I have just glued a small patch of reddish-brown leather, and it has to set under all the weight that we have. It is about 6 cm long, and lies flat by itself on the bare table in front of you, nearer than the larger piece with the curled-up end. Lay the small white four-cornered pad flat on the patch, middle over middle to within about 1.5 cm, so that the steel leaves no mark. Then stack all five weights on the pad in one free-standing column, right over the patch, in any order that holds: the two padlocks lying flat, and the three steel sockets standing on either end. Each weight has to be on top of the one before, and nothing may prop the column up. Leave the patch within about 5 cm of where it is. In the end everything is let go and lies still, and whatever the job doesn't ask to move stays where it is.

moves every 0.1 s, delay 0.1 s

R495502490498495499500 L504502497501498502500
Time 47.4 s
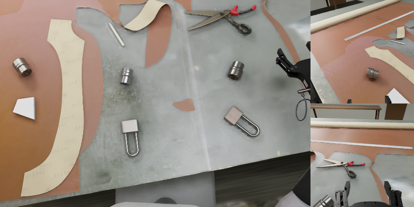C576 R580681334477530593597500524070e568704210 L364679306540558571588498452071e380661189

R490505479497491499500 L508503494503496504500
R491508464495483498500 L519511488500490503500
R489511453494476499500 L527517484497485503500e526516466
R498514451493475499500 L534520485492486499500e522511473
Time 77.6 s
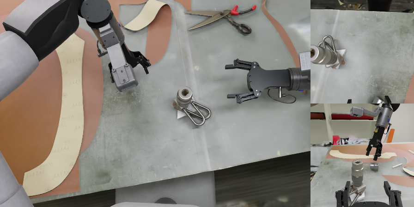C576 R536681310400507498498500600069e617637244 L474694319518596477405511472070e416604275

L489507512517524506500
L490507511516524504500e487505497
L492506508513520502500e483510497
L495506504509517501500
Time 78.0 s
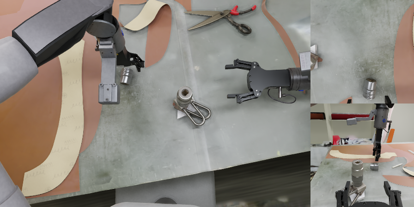C576 R536681310400507498498500600069e617637244 L468698325506600497400506507070e414604274

L497505502505511501500
L499503500503506500500
L500501500501503500500
hold
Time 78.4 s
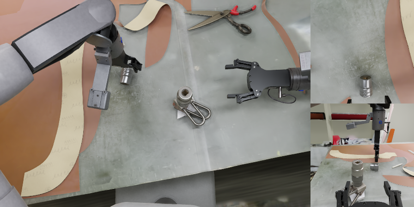C576 R536681310400507498498500600069e617637244 L467699326504600502402504518070e411606273

hold
hold
hold
L501505500
L502511500
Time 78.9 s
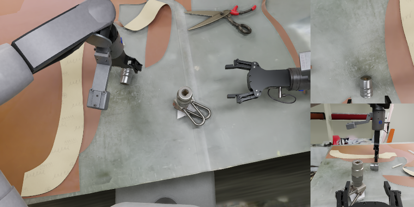C576 R536681310400507498498500600069e617637244 L467699326504600502402504519070e411607274

L502518500
L502523500
L502523500
L502520500
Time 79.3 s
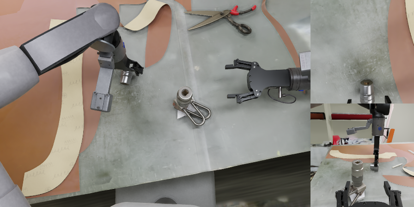C576 R536681310400507498498500600069e617637244 L468708326504600502402504519070e411611275

L501514500500501500485e497514503
L501511500500501500485e497512502
L501507499500500499481
L500504500500499499489
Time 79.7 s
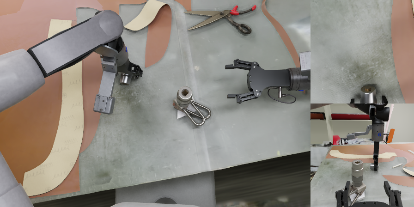C576 R536681310400507498498500600069e617637244 L468712327504600502402504520053e411615277

L500501500500499499469
L500501500500500500474
L500500500500500500484
L500500500500500500487
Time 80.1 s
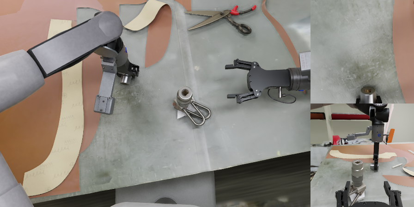C576 R536681310400507498498500600069e617637244 L468713327505600502402504519035e411615277

L500500500500500500487
L500500500500500500487
L501492499499497500490
L502484498497495500490
L504479498493486498490
L505478497489477497490
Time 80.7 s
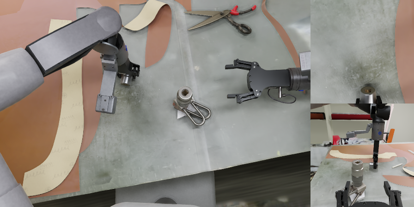C576 R536681310400507498498500600069e617637244 L470708324507600495401507508035e412613277

L505479497487475497490
L507480495487475496490
L509481494487476494490
L510481492486477492490
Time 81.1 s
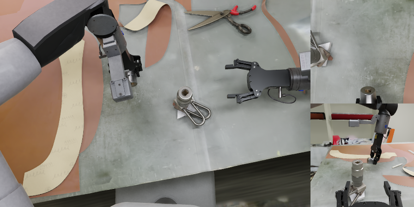C576 R536681310400507498498500600069e617637244 L474700320519596479405512470035e413610276

L511481491485478491490
L513481489485479490490e491499495
L516480488484480489490e489500494
L516480487484481488490
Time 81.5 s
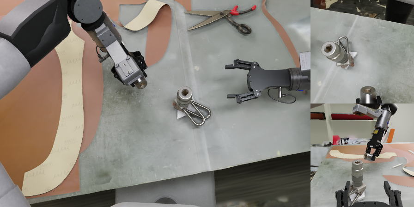C576 R536681310400507498498500600069e617637244 L480691315541585467422514438035e409611274

L518479487484483485490
L520478486483485483490
L521478488483487482490
L523478489482488481490
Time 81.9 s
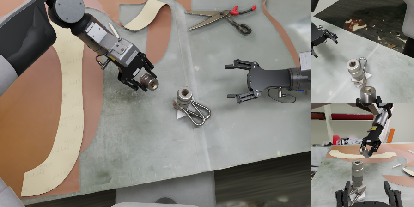C576 R536681310400507498498500600069e617637244 L489682310568562461442512420035e402615272

L524479491482488479490
L525479492483489478490
L526483492483491477490
L529486492483492476490
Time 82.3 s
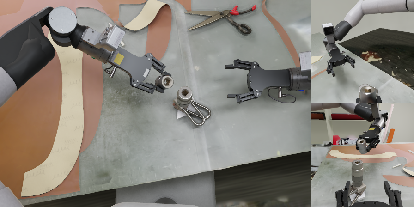C576 R536681310400507498498500600069e617637244 L500673307589527462459506409035e398625271

L524495492486493480490
L519501491490495484490
L513502493493497489490e500526499
L509502495495498493490e500520499
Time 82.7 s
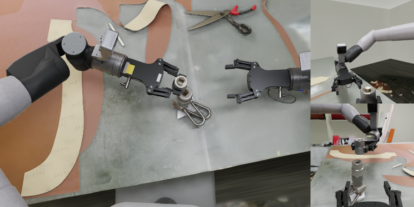C576 R536681310400507498498500600069e617637244 L508672304594499467467500406035e398635272

L504500499498499496490
hold
L500498501
L500497500
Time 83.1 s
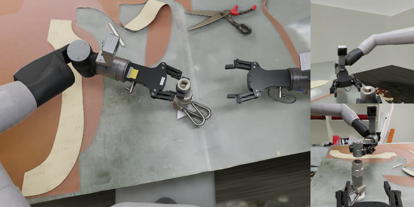C576 R536681310400507498498500600069e617637244 L509672304595496468468499405035e398639272

L500498500
L500498500
L500499500
hold
L502500500
L504502499500500499490
L505506498
L505510498
L503512499
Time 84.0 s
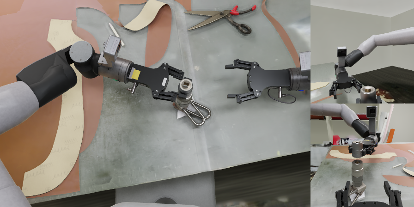C576 R536681310400507498498500600069e617637244 L511673303595494468468501405035e399640272

L501513500
L500511500
L500508499
L500505499500500500515e499507498
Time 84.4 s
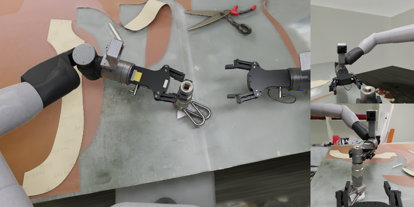C576 R536681310400507498498500600069e617637244 L511677303595494468468500405035e400642273

L500503499500500500515e499506498
L499502501499499499512
L499503500
L499503500
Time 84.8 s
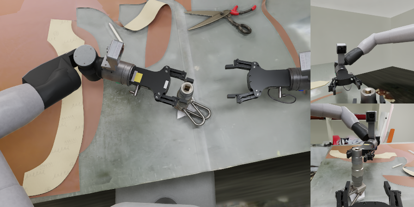C576 R536681310400507498498500600069e617637244 L511677303595493468468501405049e400643272

L499502500
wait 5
L492498503
L484496506
L472493511500500500522
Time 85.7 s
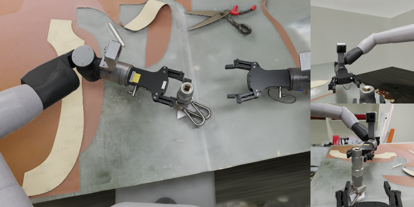C576 R536681310400507498498500600069e617637244 L508677304595493468468500405049e398643271

L465489514500500500522
L465490512501492503514
L468492507502484505500e461489463
L477493499502488504500e468493467
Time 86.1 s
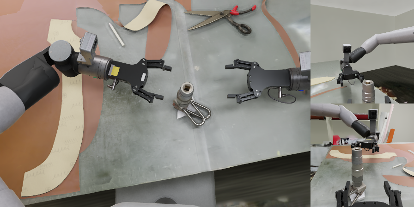C576 R536681310400507498498500600069e617637244 L494675308598498479479500402070e391640265

L486492498501493502500
L495495498
L498497499
hold
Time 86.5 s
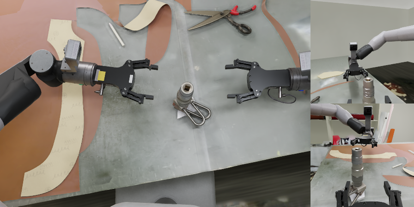C576 R536681310400507498498500600069e617637244 L491673308599500485485500401070e384639257

hold
hold
hold
hold
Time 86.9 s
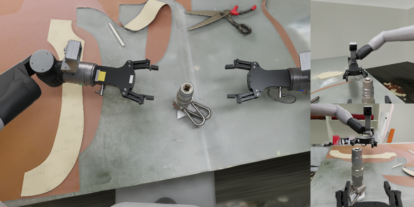C576 R536681310400507498498500600069e617637244 L491673308599500485485500401070e384638257

hold
hold
hold
hold
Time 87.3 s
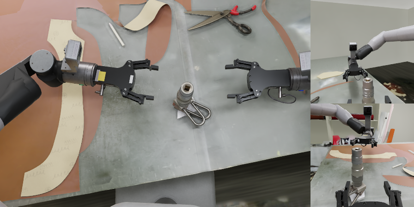C576 R536681310400507498498500600069e617637244 L491673308599500485485500401070e384638257

hold
hold
hold
hold
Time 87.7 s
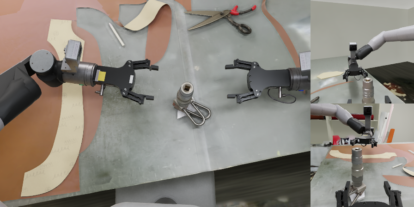C576 R536681310400507498498500600069e617637244 L491673308599500485485500401070e384638257

done
